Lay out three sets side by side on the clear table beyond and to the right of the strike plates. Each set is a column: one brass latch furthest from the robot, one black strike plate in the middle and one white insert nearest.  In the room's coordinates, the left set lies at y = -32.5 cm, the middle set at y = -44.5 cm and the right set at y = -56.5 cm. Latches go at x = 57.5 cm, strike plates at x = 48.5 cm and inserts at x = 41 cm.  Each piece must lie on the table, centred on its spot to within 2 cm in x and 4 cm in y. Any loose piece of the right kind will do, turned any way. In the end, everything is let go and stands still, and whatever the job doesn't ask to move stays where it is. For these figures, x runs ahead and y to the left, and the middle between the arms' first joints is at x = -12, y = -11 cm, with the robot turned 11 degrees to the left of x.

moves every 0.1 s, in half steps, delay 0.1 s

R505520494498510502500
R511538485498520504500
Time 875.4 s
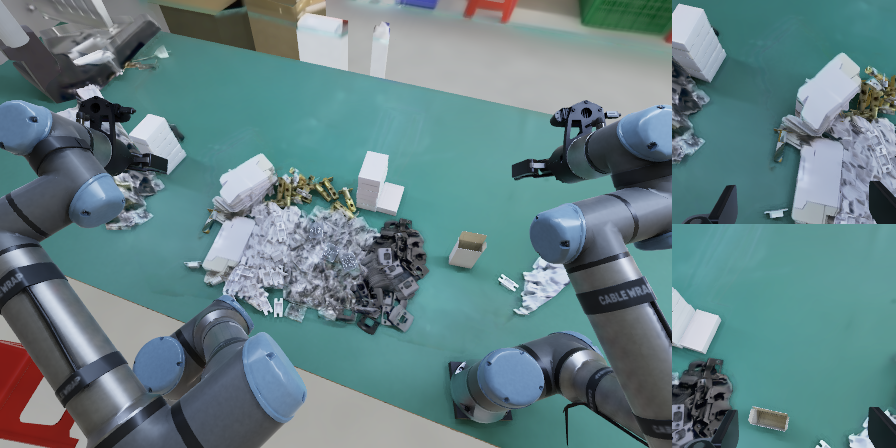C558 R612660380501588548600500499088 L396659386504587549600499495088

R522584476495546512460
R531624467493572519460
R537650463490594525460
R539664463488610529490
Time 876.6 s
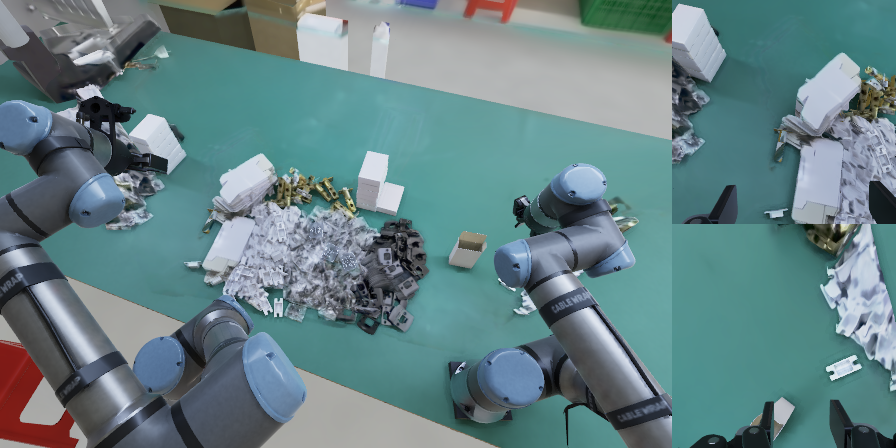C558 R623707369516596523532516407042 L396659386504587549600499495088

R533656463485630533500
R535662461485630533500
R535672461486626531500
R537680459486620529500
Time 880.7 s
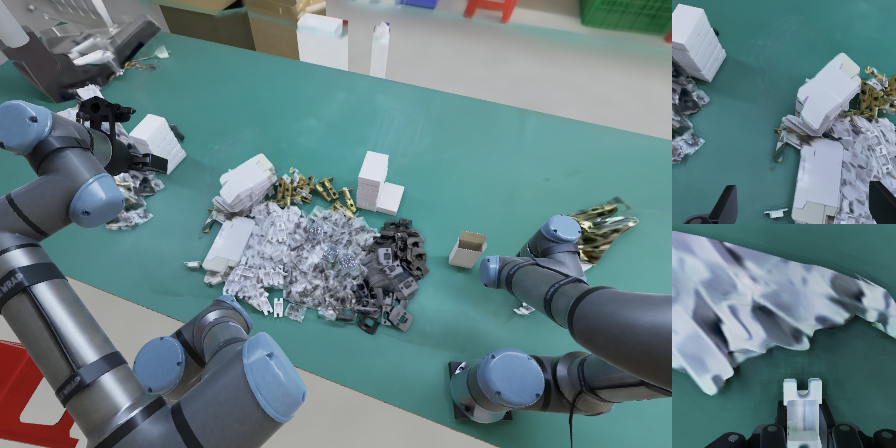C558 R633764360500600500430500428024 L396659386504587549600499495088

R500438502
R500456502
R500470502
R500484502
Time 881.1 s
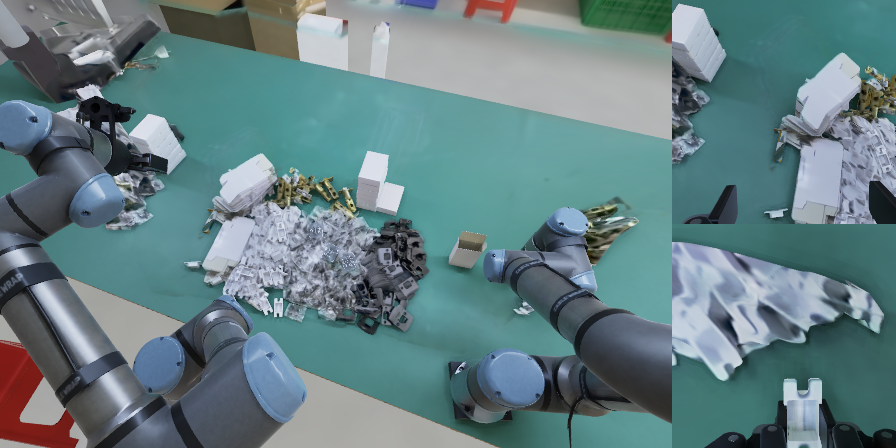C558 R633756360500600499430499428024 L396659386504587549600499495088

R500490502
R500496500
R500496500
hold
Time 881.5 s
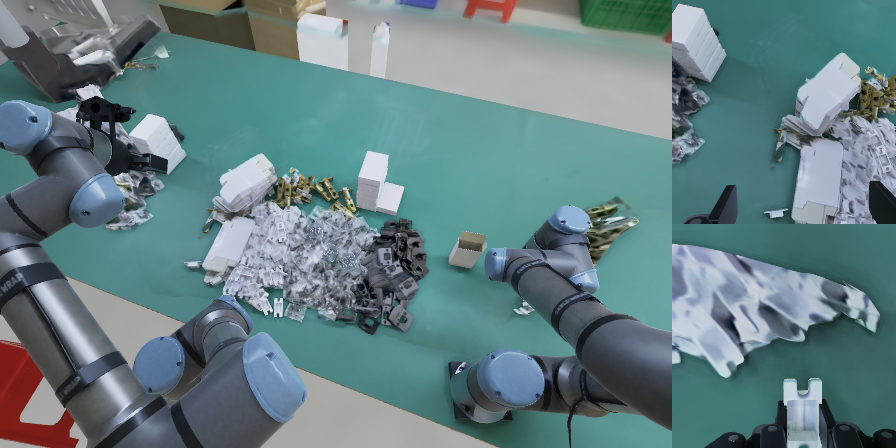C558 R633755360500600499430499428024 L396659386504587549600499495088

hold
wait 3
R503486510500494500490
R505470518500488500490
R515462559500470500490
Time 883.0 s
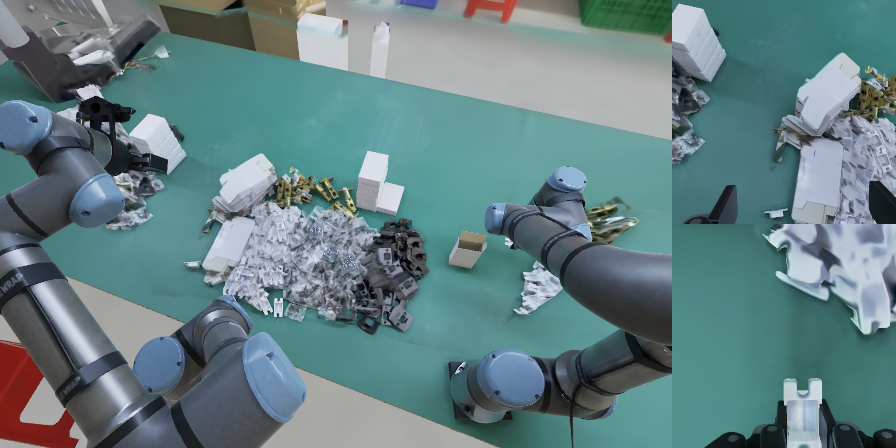C558 R640753388500600500472500404024 L396659386504587549600499495088

R505578516500492500490
R502552506
R500534500
R500520498
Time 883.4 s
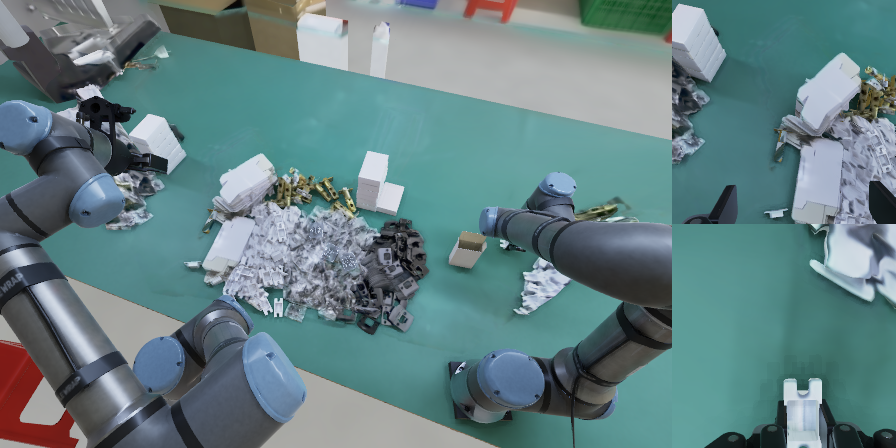C558 R641763391500600500478500403024 L396659386504587549600499495088

R500512498
R500506498
R500504498
R500504498
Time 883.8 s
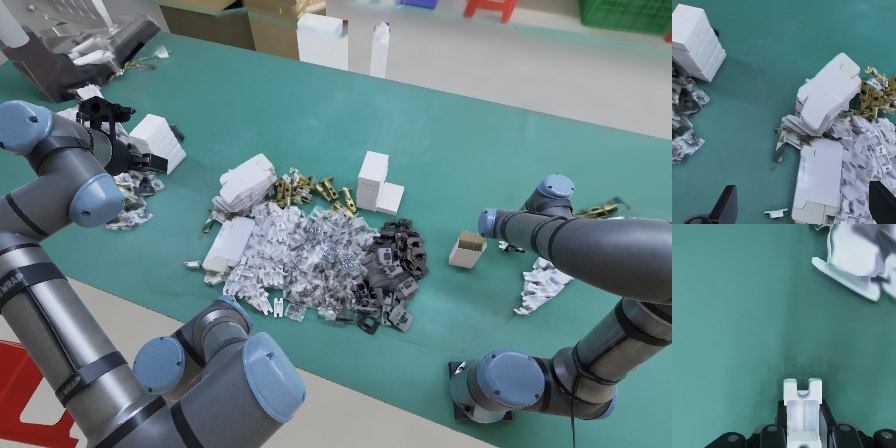C558 R641764391500600500478500403024 L396659386504587549600499495088

hold
hold
R500498500500500500518
R500496500500500500518
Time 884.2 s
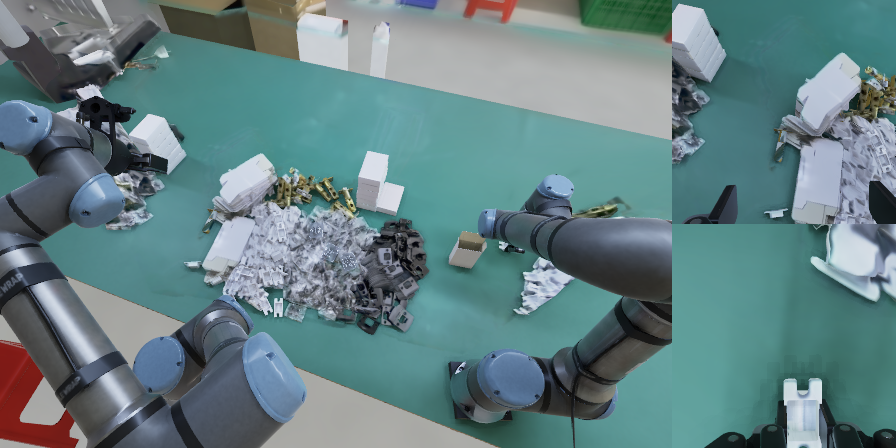C558 R640765391500600500478500403024 L396659386504587549600499495088

R500496500500500500518
R500496500500500500518
R500496500500500500515
R500496502
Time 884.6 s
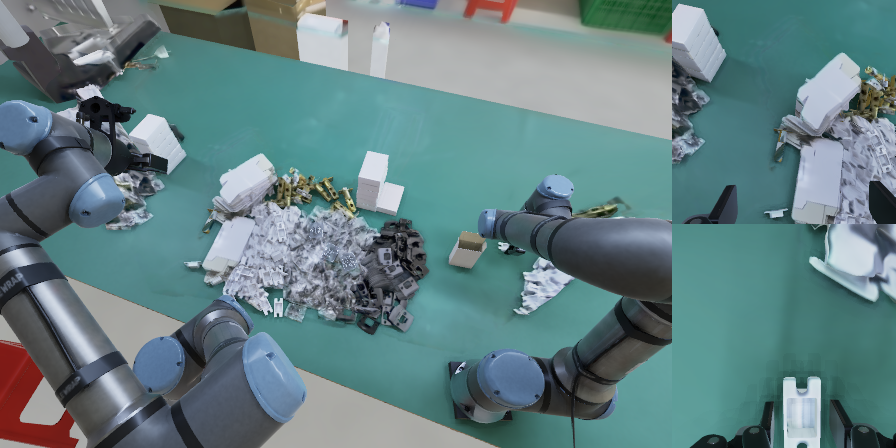C558 R640765390500600499478499403042 L396659386504587549600499495088

hold
hold
hold
hold
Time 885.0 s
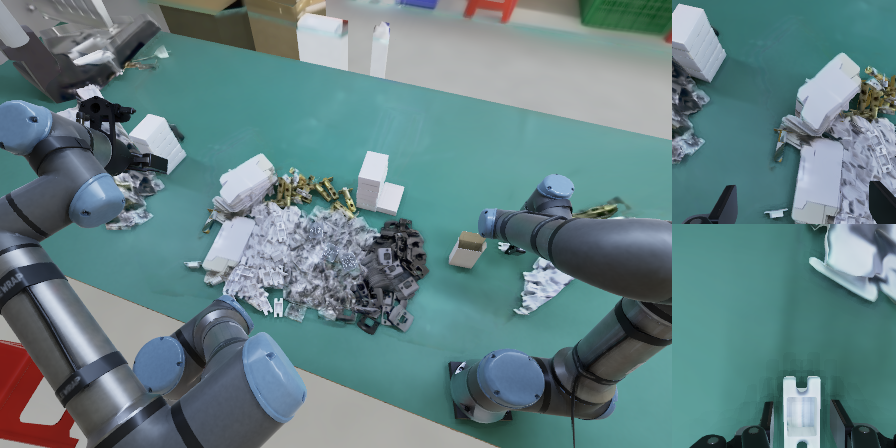C558 R640764391500600499478499403042 L396659386504587549600499495088

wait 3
R500476498
R500452498
R488414477500502500528
R476386456500504500528
R453376414500508500528
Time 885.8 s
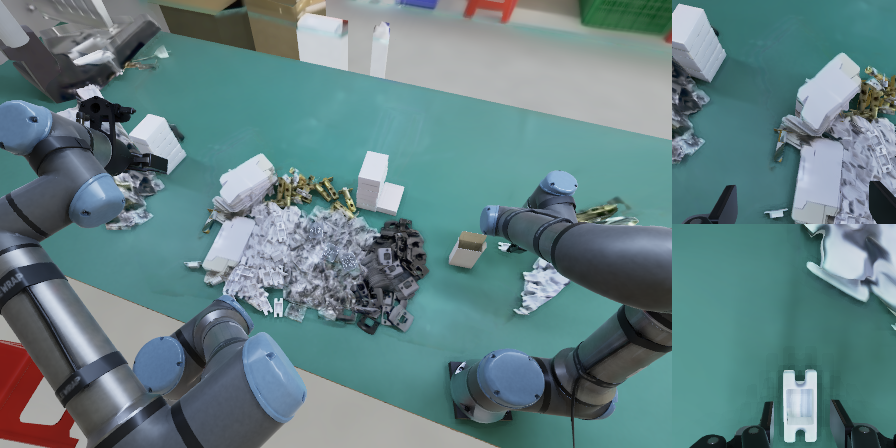C558 R640759390500600500477500403042 L396659386504587549600499495088

R434374379500512500528
R414386351500516500515
R398396334500518500500
R380414329500522500500
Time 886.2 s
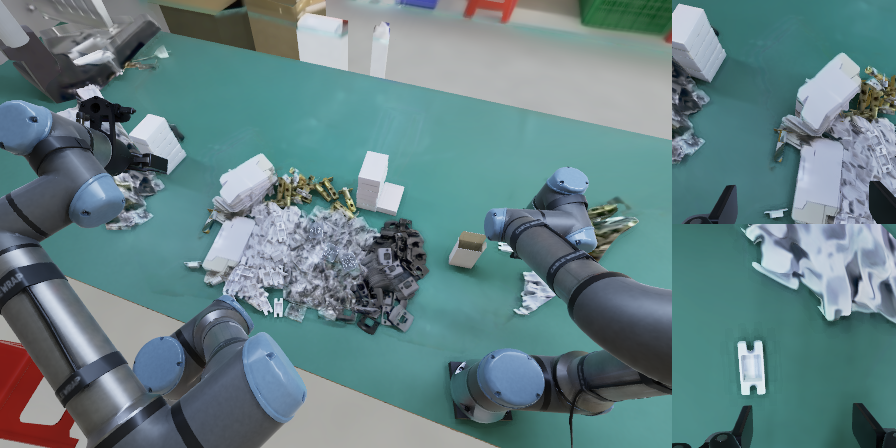C558 R633744378500600500473500404071 L396659386504587549600499495088

R366428330500524500500
R345450346500526500500
R328468362500526500500
R312494385500526500500
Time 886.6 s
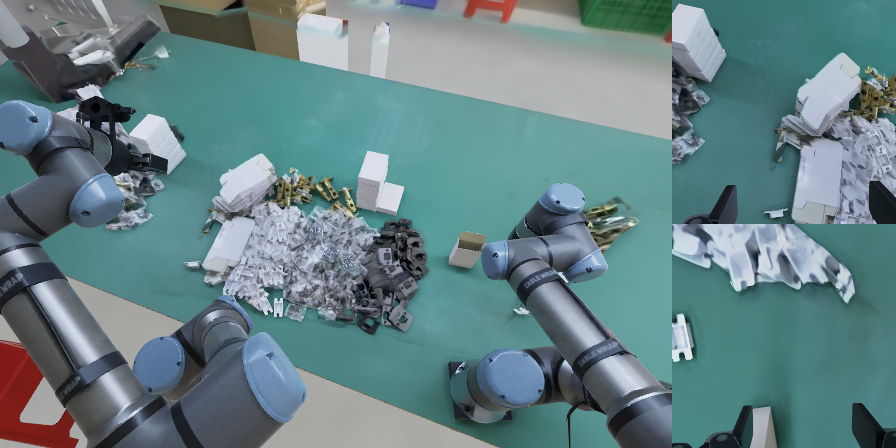C558 R616733358500600500464500407070 L396659386504587549600499495088

R300516404498526500500
R295538418498526500500
R291552427498526500500
R294566429500526500500
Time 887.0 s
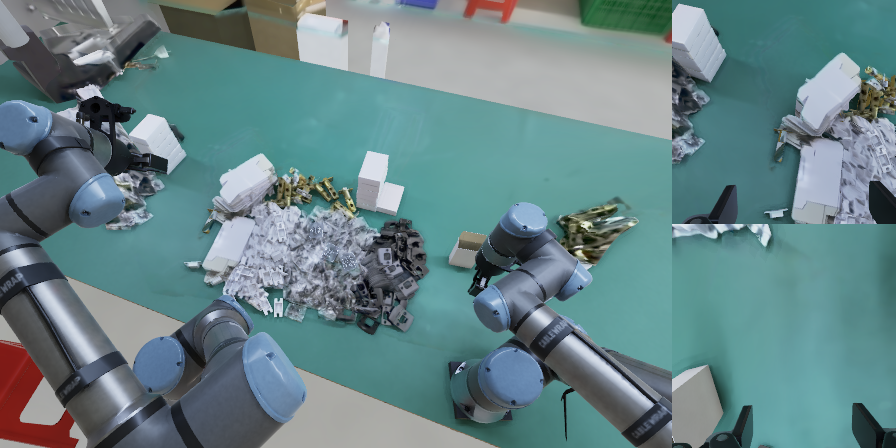C558 R595733348500600500455500411070 L396659386504587549600499495088

R293576427500524500500
R303584428500522500500
R313590427500518498500
R355586440500514498500
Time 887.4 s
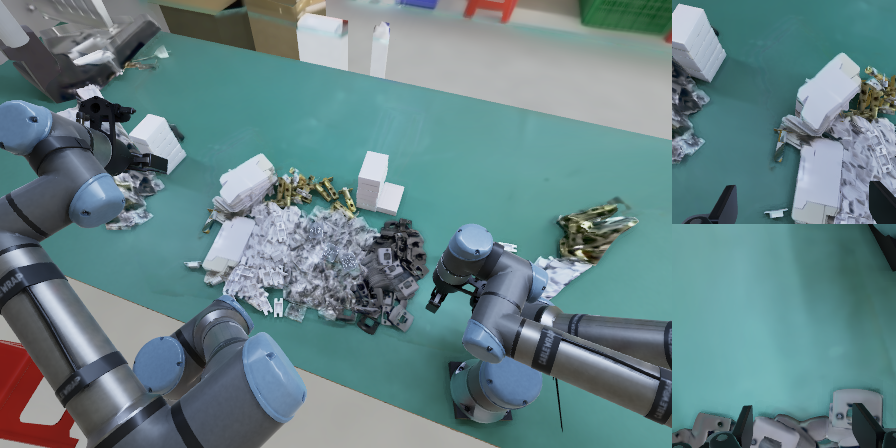C558 R570741340499600500446500416070 L396659386504587549600499495088

R392582453500510498500
R435560467
R464542481
R483524489
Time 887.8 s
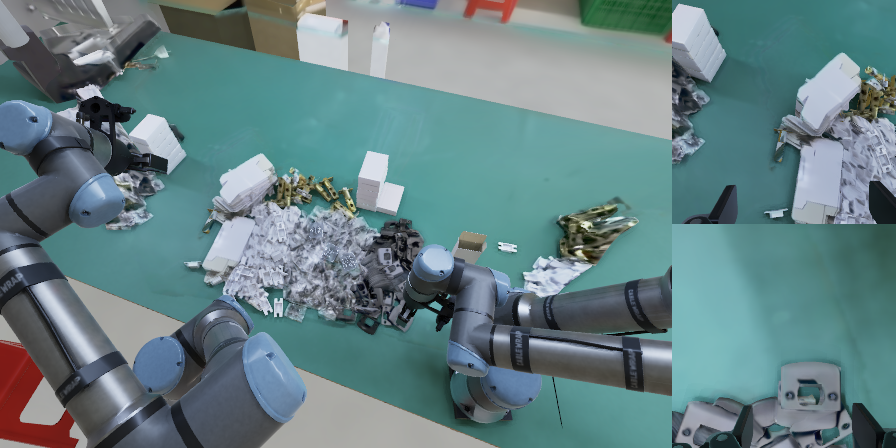C558 R552751333500600500441500419070 L396659386504587549600499495088

R494514495
R498508498
R502504498
R502504500
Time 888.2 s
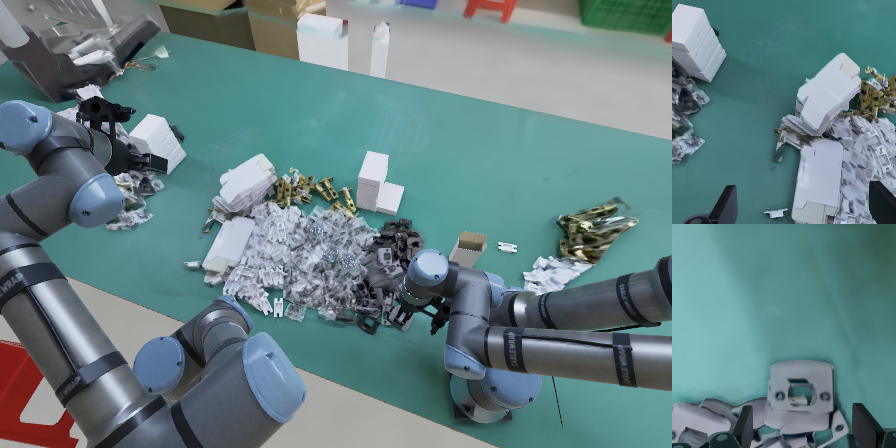C558 R550754332500600500441500419070 L396659386504587549600499495088

hold
hold
hold
hold
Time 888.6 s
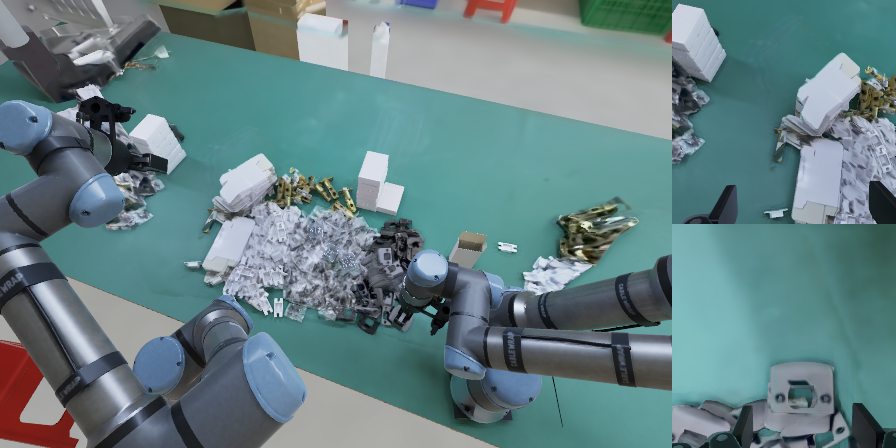C558 R551754332500600500441500420070 L396659386504587549600499495088

hold
R504516496500498500500
R507534493500496500500
R507556491
R507572491500494500500
R505566494
R504556496
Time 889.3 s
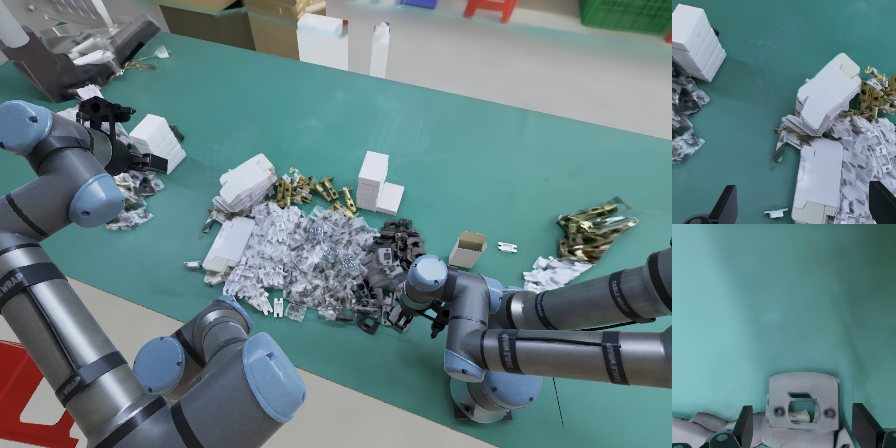C558 R552760331500600500442500419070 L396659386504587549600499495088

R502542498
R500532498
R500522498
R500514498
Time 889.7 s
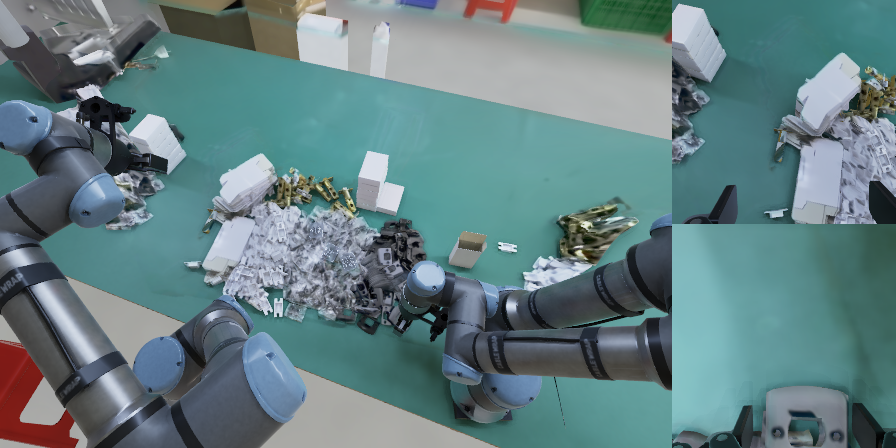C558 R552766331500600500443500418070 L396659386504587549600499495088

R500508500
R500504500
hold
hold
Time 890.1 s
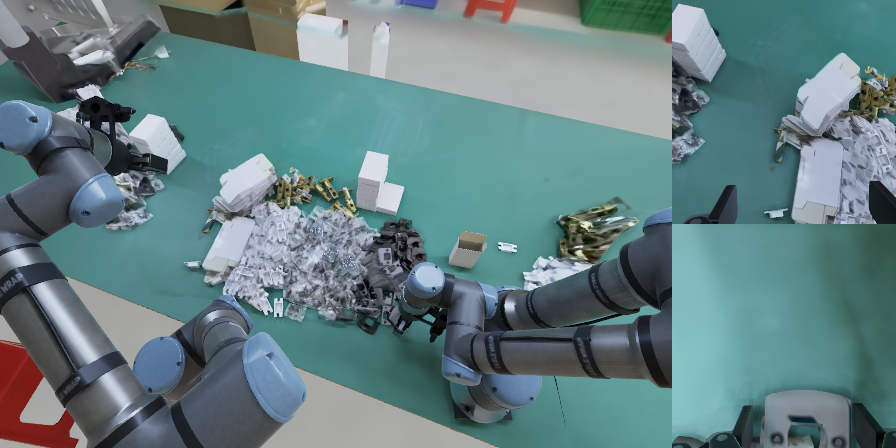C558 R552767331500600500443500418070 L396659386504587549600499495088

hold
R500498500500500500470
R500498500500500500470
R500500500500500500470
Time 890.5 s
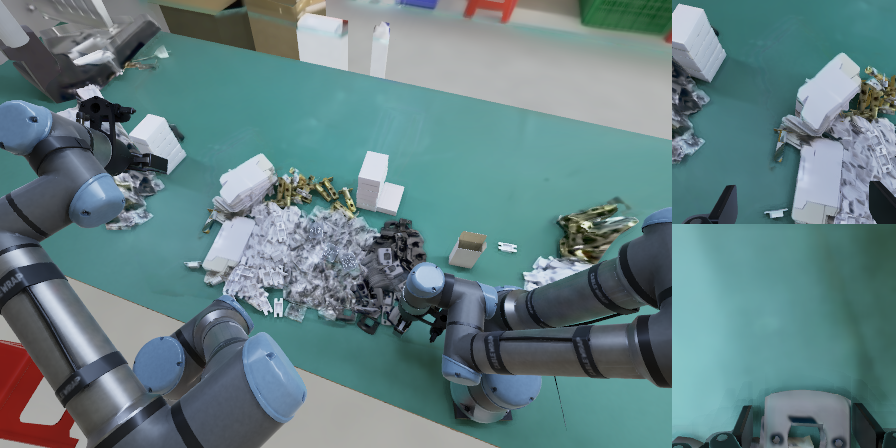C558 R552767331500600500443500418070 L396659386504587549600499495088

hold
R498486500500500500483
R498472500500500500483
R498450500500500500484
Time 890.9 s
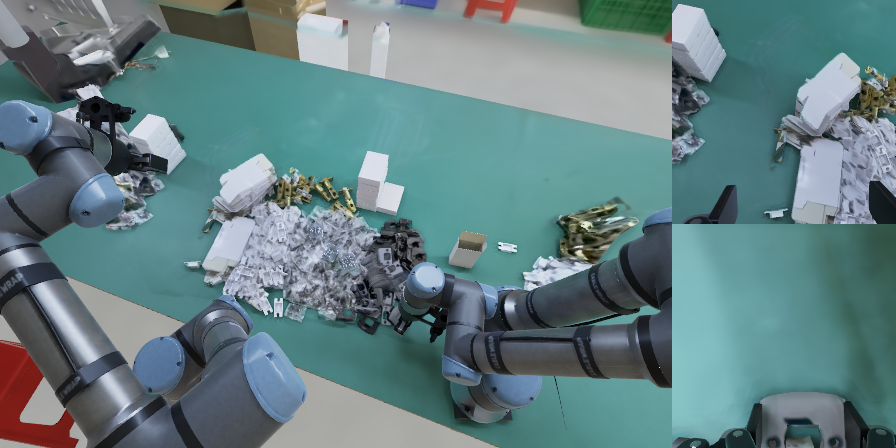C558 R552767331501600500443500418057 L396659386504587549600499495088

R498434500
R498434500
R498438500
R500456500
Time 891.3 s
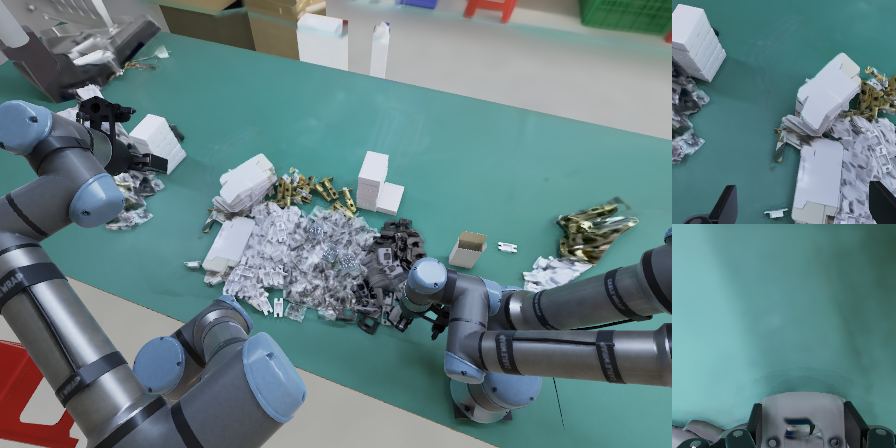C558 R552760331501600500443500418057 L396659386504587549600499495088

R500472500
R500484500
R498492500
R498496500
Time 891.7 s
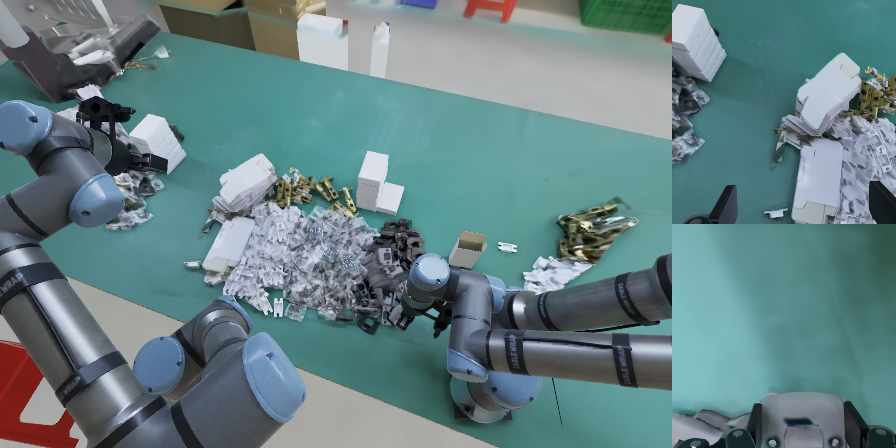C558 R552756331501600500443500418057 L396659386504587549600499495088

hold
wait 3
R510484505
R523466510500498500490
R565446529500496500490
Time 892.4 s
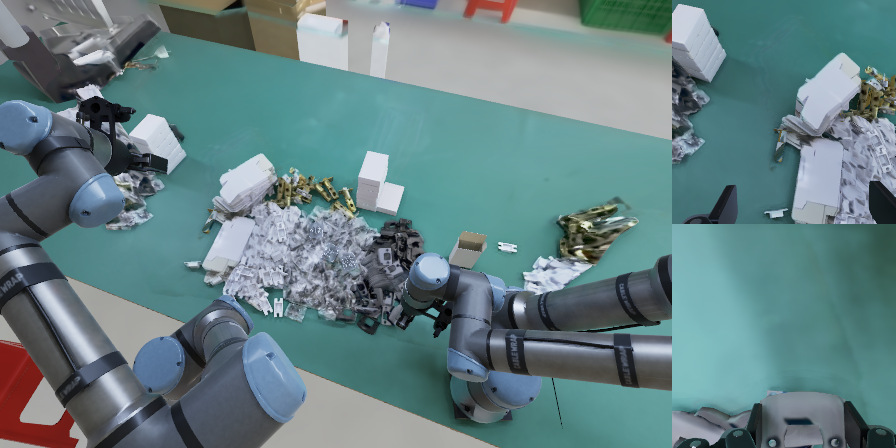C558 R552755331500600500443500418057 L396659386504587549600499495088

R602430548500492500490
R642422563500490500490
R670418572500486500490
R691422575500484500490
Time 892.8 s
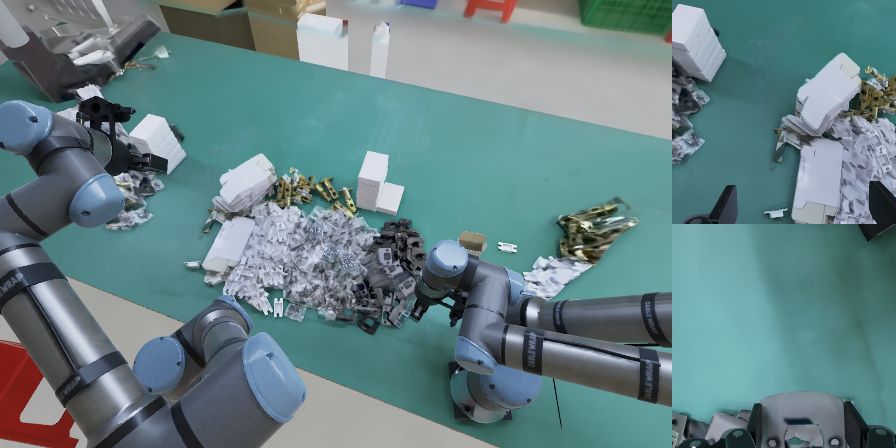C558 R562748336500600500445500416057 L396659386504587549600499495088

R703428574500482500490
R712438571500480500490
R718446566500480500490
R720460568500480500490
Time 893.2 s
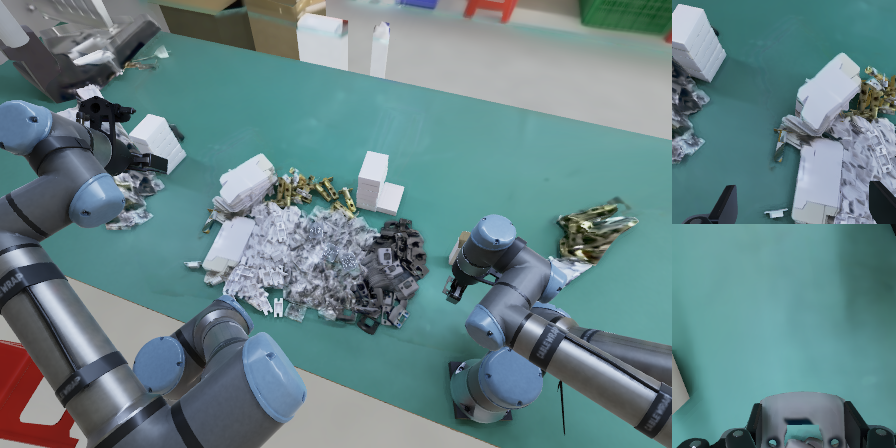C558 R586739346500600500452500413057 L396659386504587549600499495088

R722470570500478500490
R716486585500478500490
R711500597500478500490
R689520623500478500490
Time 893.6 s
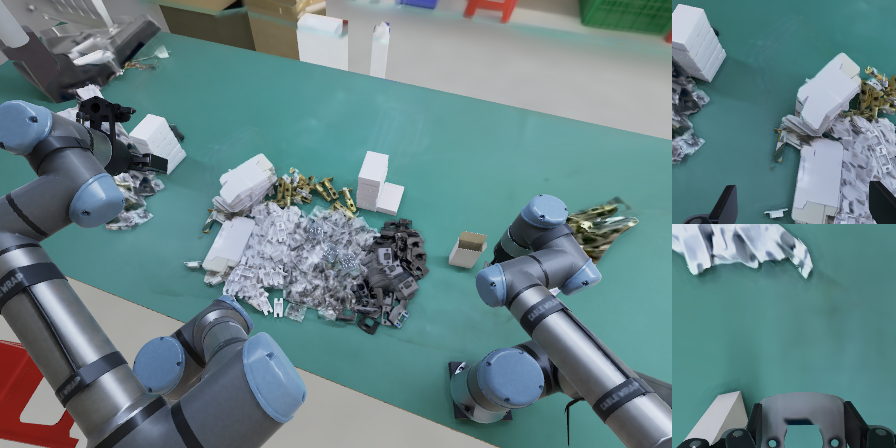C558 R611734355500600500460500409057 L396659386504587549600499495088

R670536645500478500490
R642554667500480500490
R619568683500480500490
R596580695498482500490
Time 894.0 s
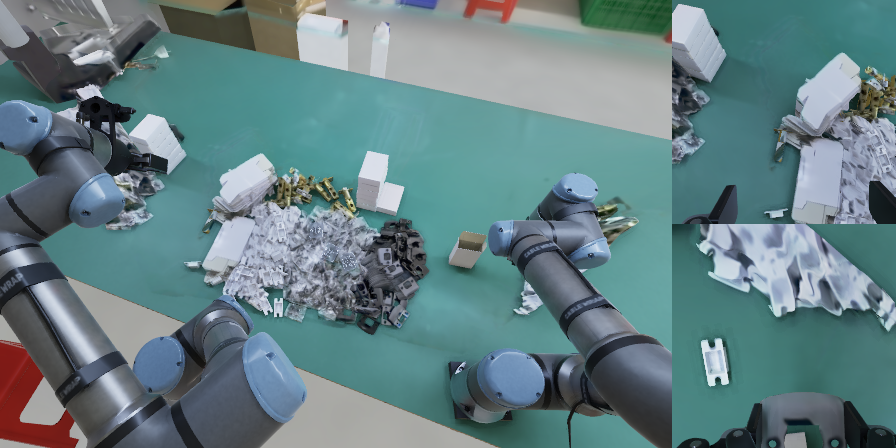C558 R632737371500600500468500405057 L396659386504587549600499495088

R579590700498482500490
R559606686498486500490
R548620671500488502490
R532624624500492502490
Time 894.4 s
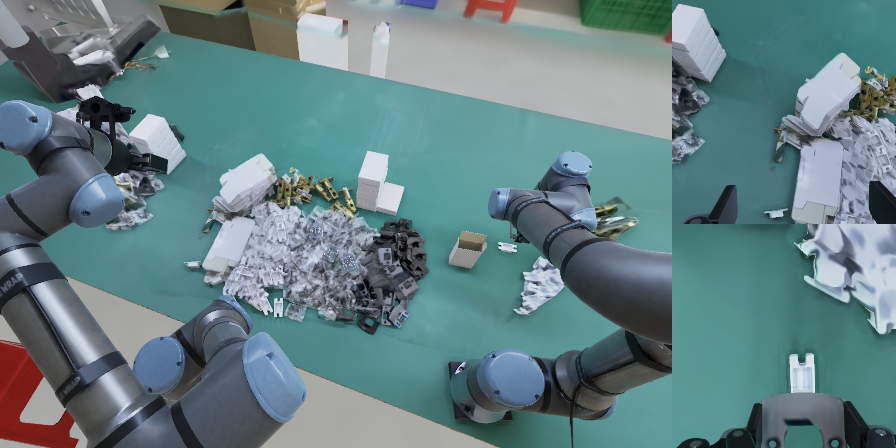C558 R641745392500600500474500403057 L396659386504587549600499495088

R521624583
R512602547
R506580524
R503552510
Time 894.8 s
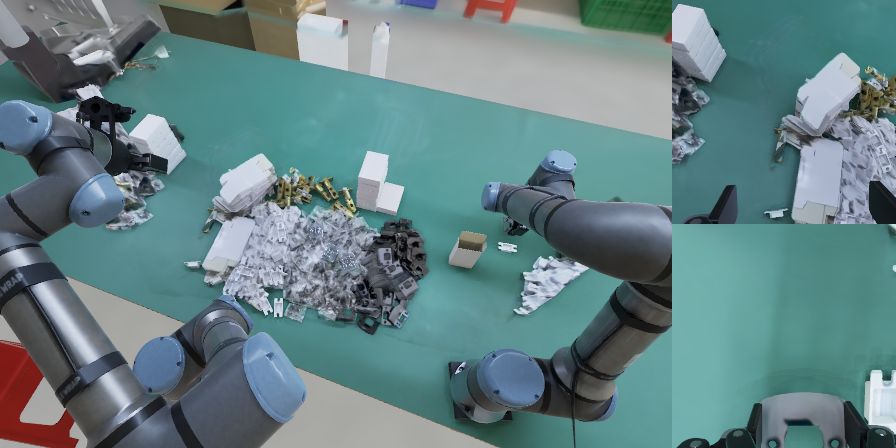C558 R645761407500600500477500403057 L396659386504587549600499495088

R502532504
R502518500
R502510498
R500506498
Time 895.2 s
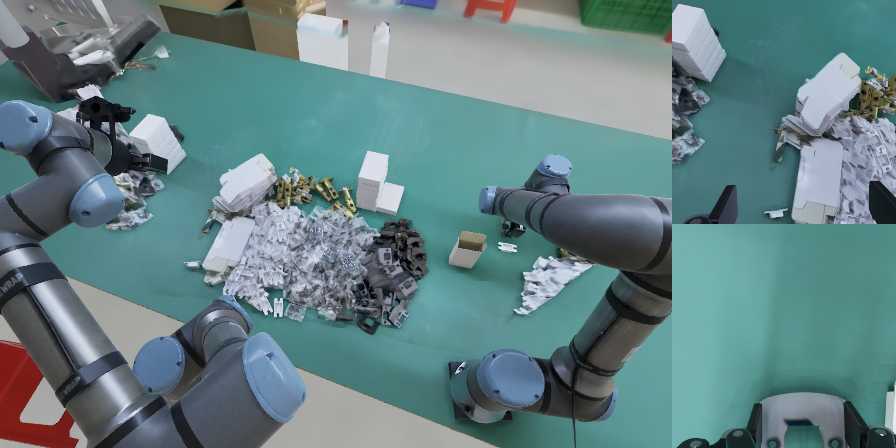C558 R645765408500600500478500403057 L396659386504587549600499495088

R500504496
R500504498
R500504498
hold
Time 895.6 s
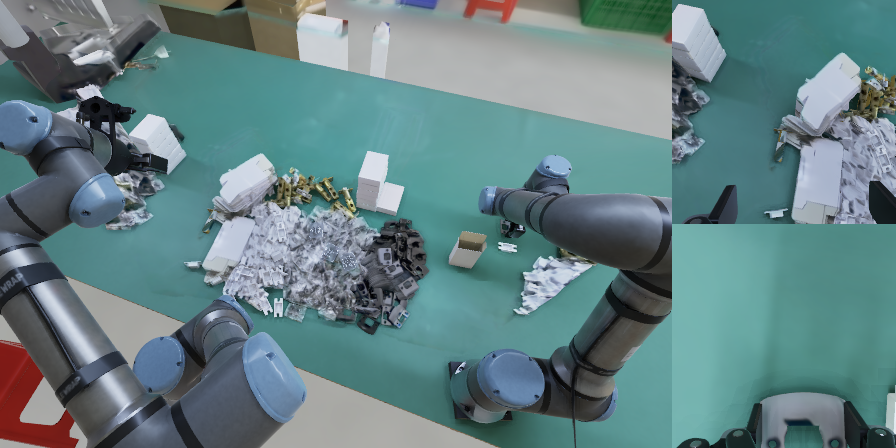C558 R645766408500600500478500403057 L396659386504587549600499495088

hold
hold
R500498500500500500514
R500496500500500498514
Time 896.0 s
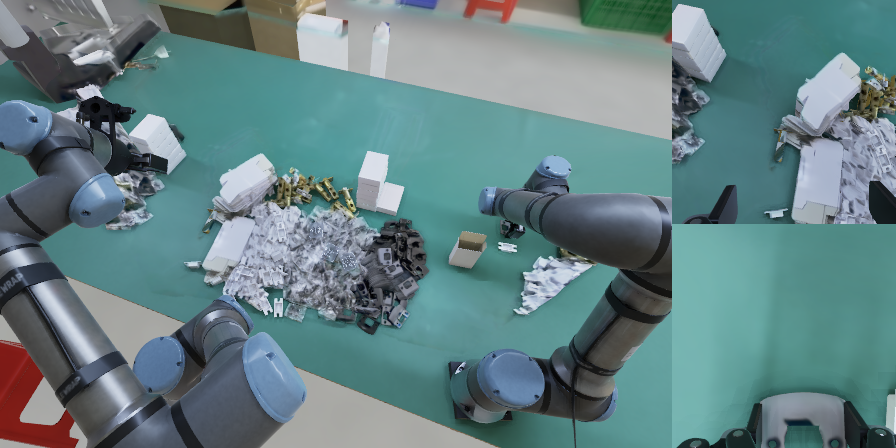C558 R645766408500600500478500403057 L396659386504587549600499495088

R500496500500500498514
R500496500500500500514
R500496500500500500509
hold
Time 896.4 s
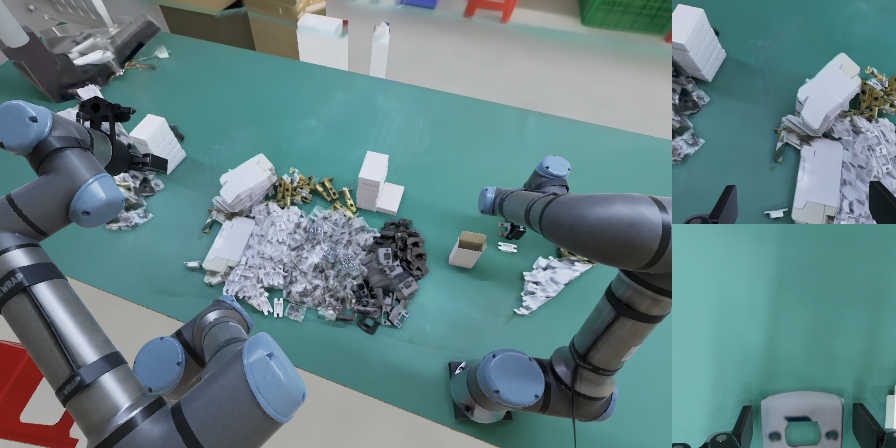C558 R645766408500600499478499403071 L396659386504587549600499495088

hold
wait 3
R500474502
R500450500
R493400493
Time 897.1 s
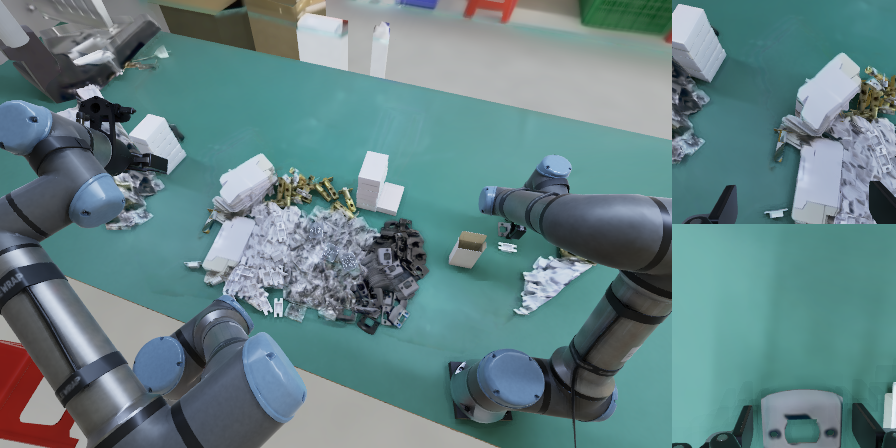C558 R645765408500600500478500403070 L396659386504587549600499495088

R487360483
R462338455502498500500
R440328429
R415336399
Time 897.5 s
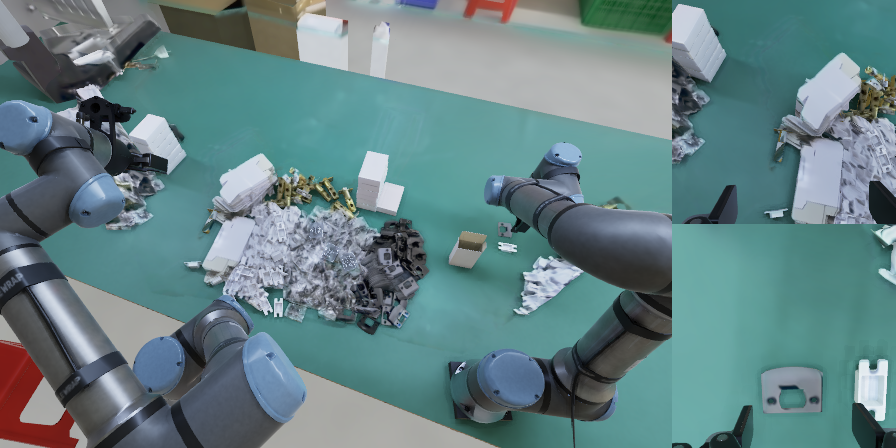C558 R644750406500600500478500402070 L396659386504587549600499495088

R397350374502496500500
R380370359
R367386350502496498500
R355410347504496498500
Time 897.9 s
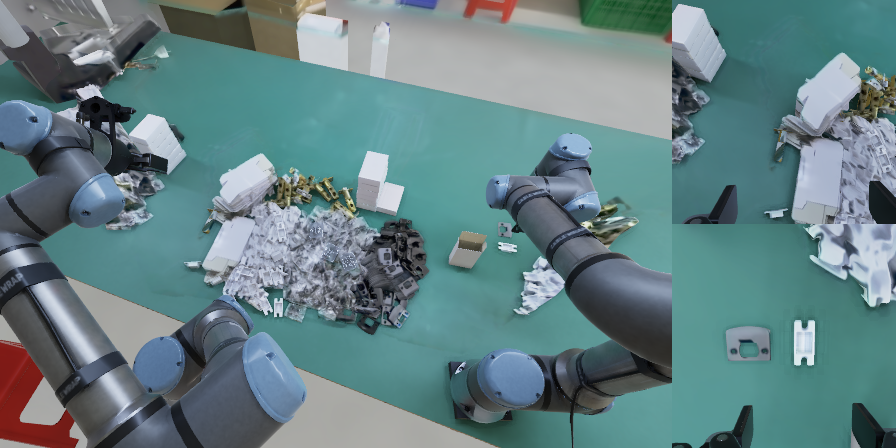C558 R632731393500600501479501402070 L396659386504587549600499495088

R345430346
R335460351504496498500
R326484356
R321512366504496500500
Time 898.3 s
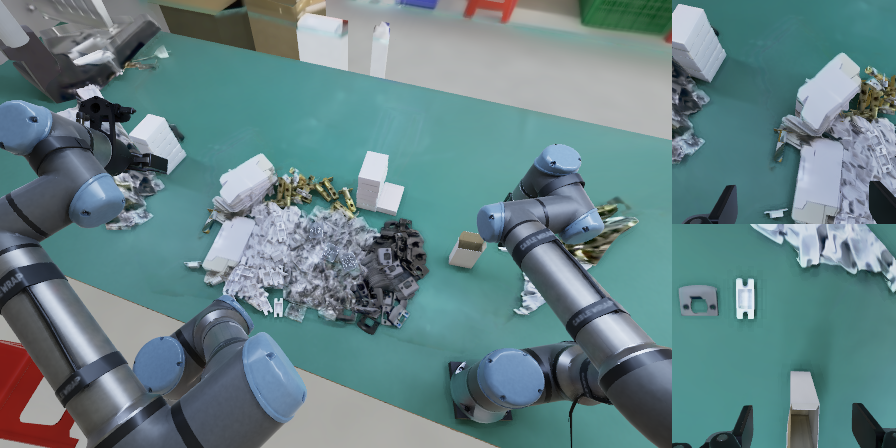C558 R615721377500600503480503402070 L396659386504587549600499495088

R315534373
R314556383504496500500
R314570389
R315582393502496498500
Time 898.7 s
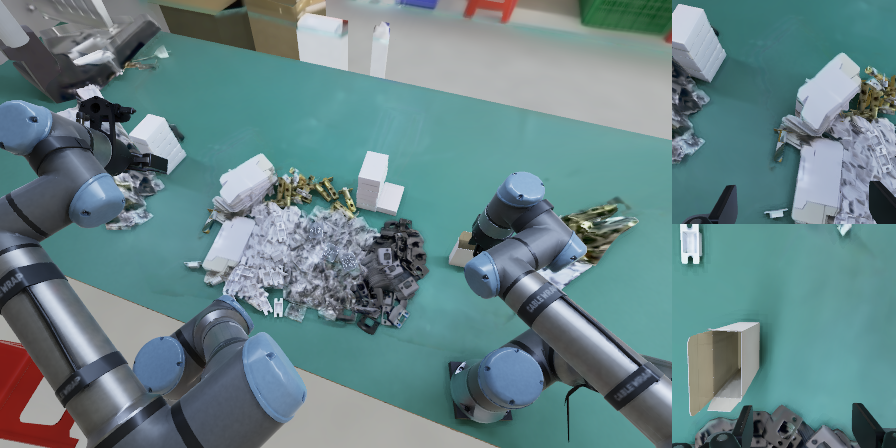C558 R593723362500600504482504402070 L396659386504587549600499495088

R313590397502496498500
R313596401504496498500
R315602403
R322606408504496500500
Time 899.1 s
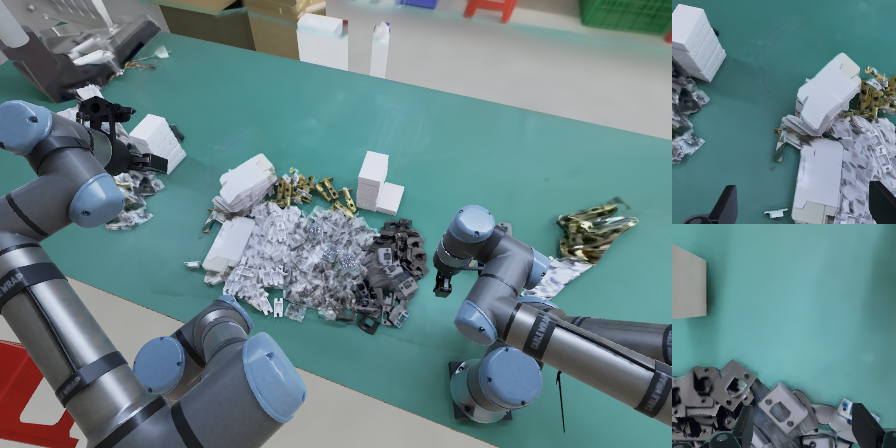C558 R567734348501600505484505401070 L396659386504587549600499495088

R328608412
R364600429
R399590446
R437566465
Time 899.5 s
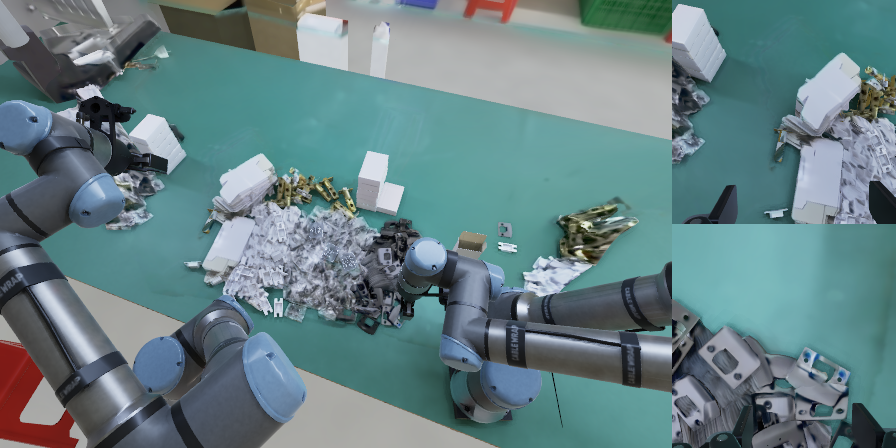C558 R547746338501600507485507401070 L396659386504587549600499495088

R466544481
R483526489
R494514495
R498508498
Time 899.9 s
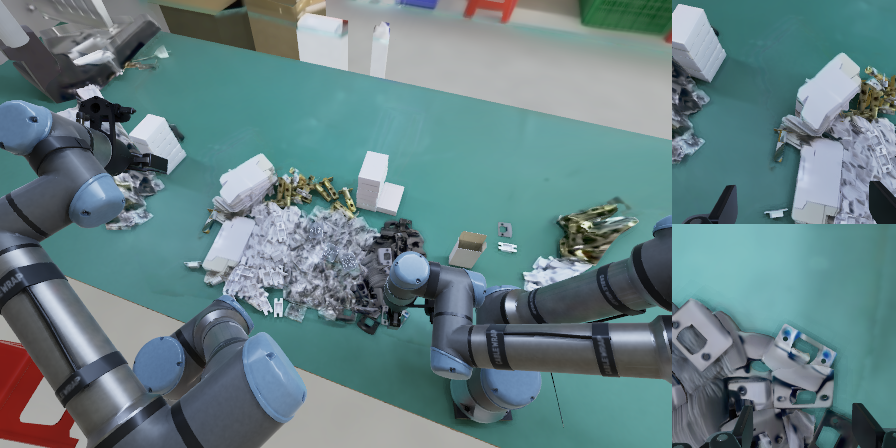C558 R541752335500600507485507401070 L396659386504587549600499495088

R502506498
R502504500
hold
hold
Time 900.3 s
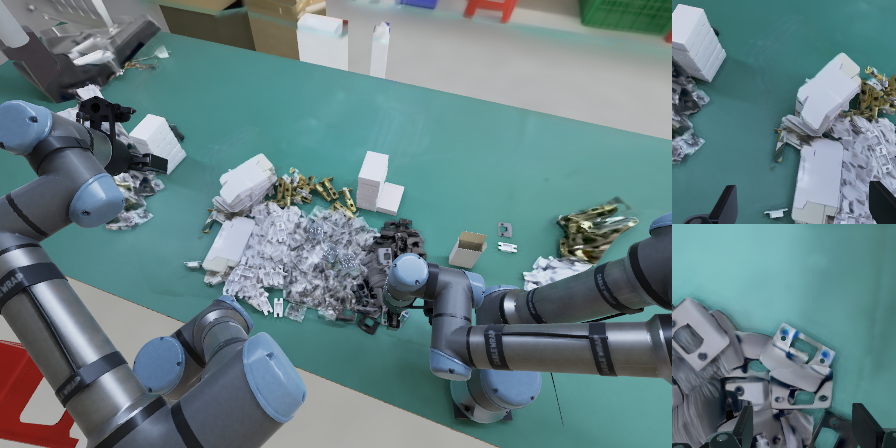C558 R540753335501600507485507401070 L396659386504587549600499495088

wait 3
R502516500498500500500
R504534500496502500500
R504556500
R504572500494502500500
R504566500
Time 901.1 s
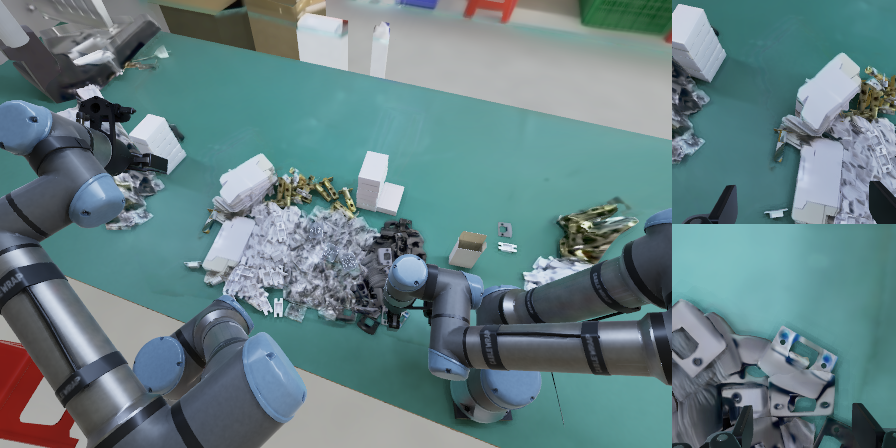C558 R541756335501600506485506401070 L396659386504587549600499495088

R502556500
R502542500
R500532500
R500522500
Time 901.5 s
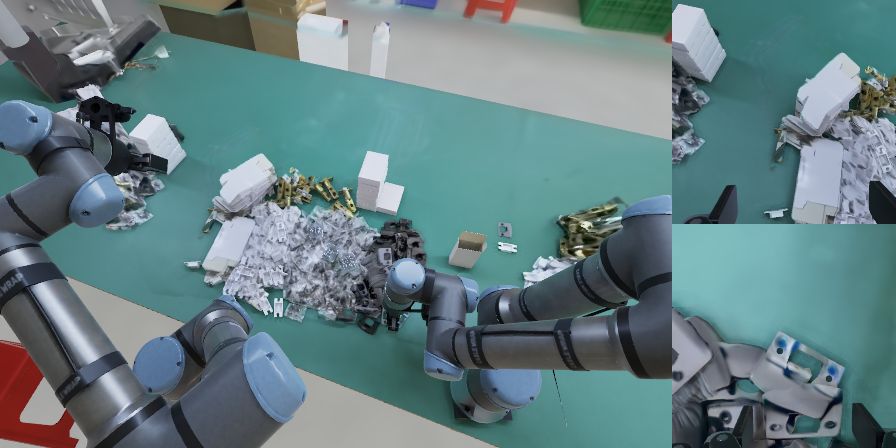C558 R541763335501600504484504401070 L396659386504587549600499495088

R500514500
R500508500
hold
hold
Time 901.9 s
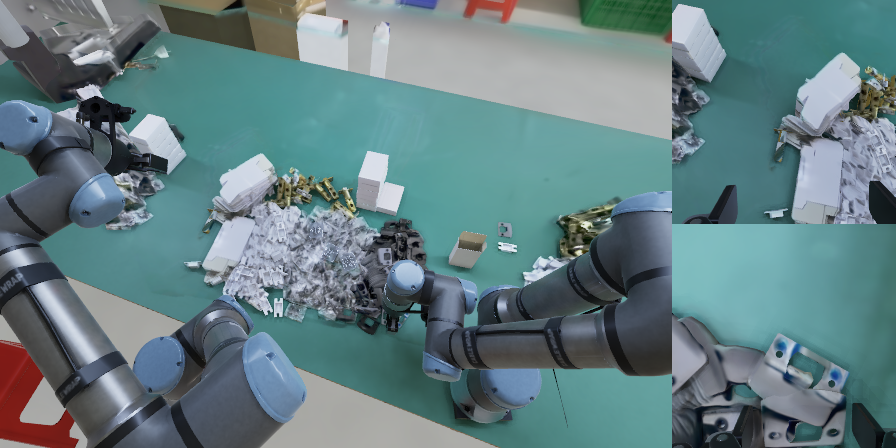C558 R541765335501600504484504401070 L396659386504587549600499495088

hold
hold
R500500500500500500470
R500500500500500500470
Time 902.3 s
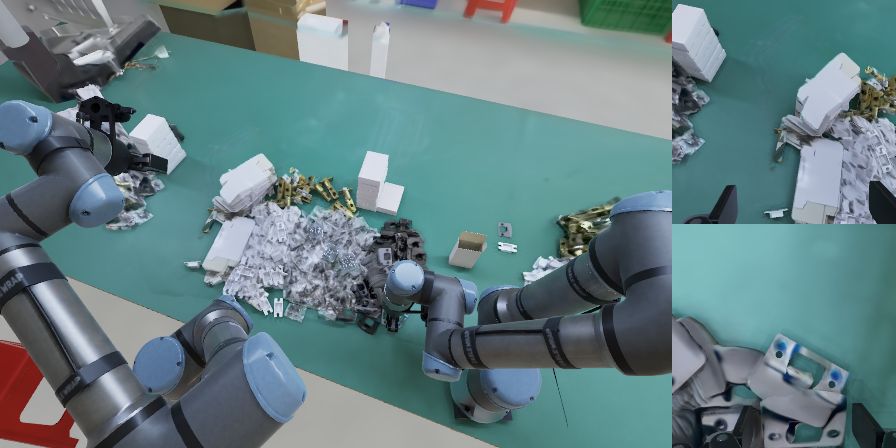C558 R541766335501600504484504401070 L396659386504587549600499495088

R500500500500500500470
hold
R500486498500500500483
R500472498500500500484
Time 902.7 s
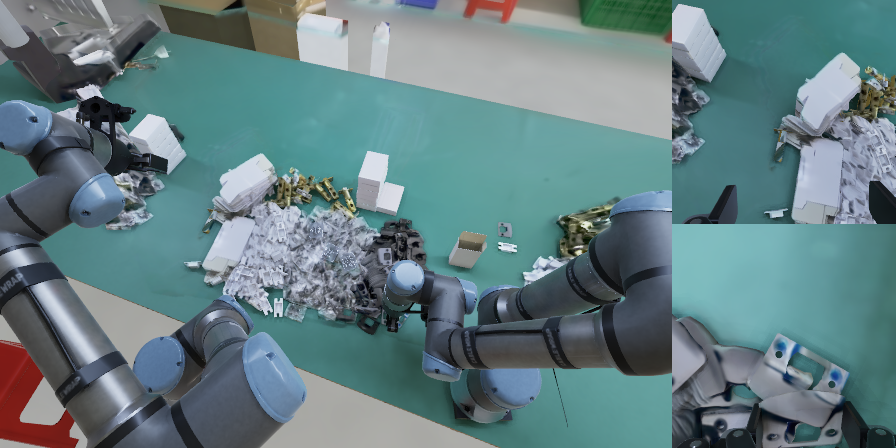C558 R541766335501600504484504401057 L396659386504587549600499495088

R500452498500500500484
R496432498
R498432498
R498438498
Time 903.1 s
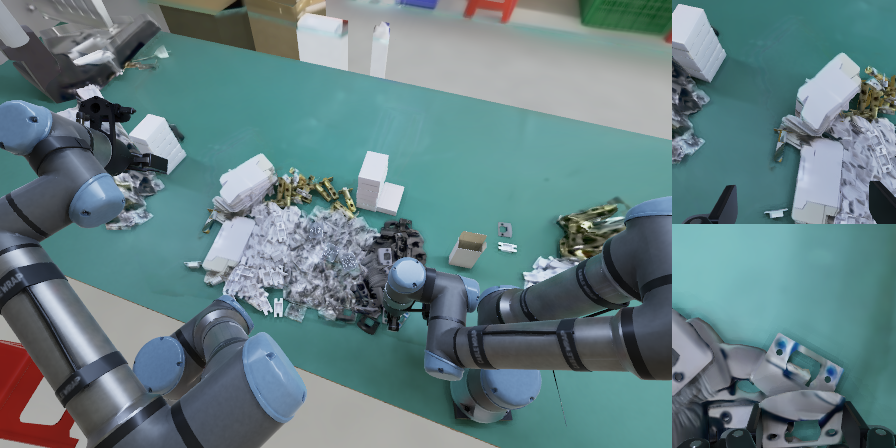C558 R541761334501600504484504401057 L396659386504587549600499495088

R498454498
R498470498
R498482498
R498490498
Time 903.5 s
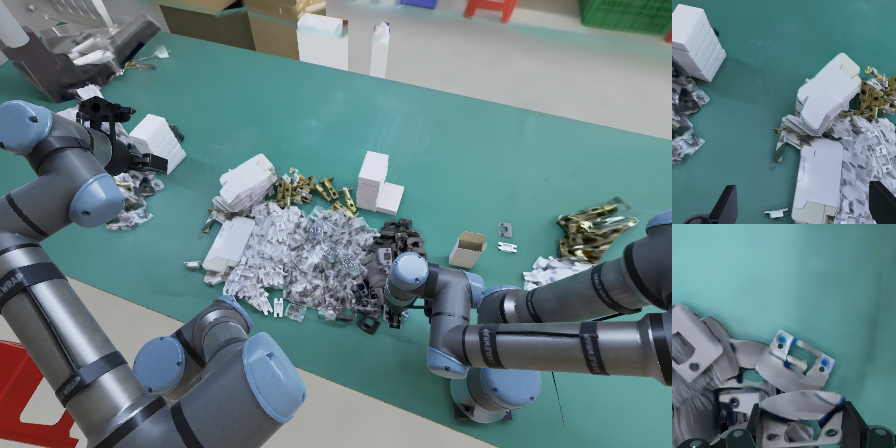C558 R541755334501600504484504401057 L396659386504587549600499495088

R498494500
hold
hold
hold
